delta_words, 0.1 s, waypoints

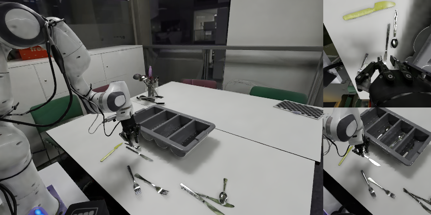R -184 551 752, 14 98 -12, 63 0 77, 35. Camera 639, -3 42 91, 100 6 0

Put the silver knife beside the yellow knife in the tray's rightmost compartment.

R right 4 down 6 away 4 tipaway 1 ccw 1 close 1
